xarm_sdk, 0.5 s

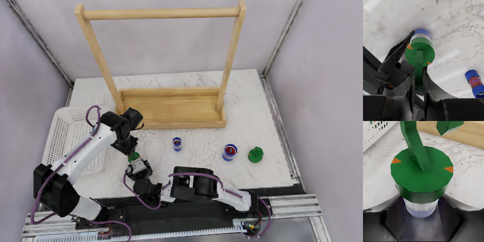R 227 165 26, 91 39 -12, 39 -92 3, 48. L 233 169 145, 12 22 -97, 84 -54 -2, 10. Camera -105 -36 965, 50 -2 -87, -6 -100 -1
right.set_servo_cartesian([227.5, 164.9, 26.4, 165.6, -82.8, 37.4])
right.set_gripper_position(477)
left.set_servo_cartesian([233.0, 169.4, 144.9, -178.7, -14.5, 57.3])
left.set_gripper_position(97)

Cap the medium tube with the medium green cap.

right.set_servo_cartesian([228.1, 164.9, 28.4, 167.3, -83.3, 35.5])
right.set_gripper_position(57)
left.set_servo_cartesian([233.4, 167.2, 143.4, -178.4, -14.2, 24.9])
left.set_gripper_position(0)
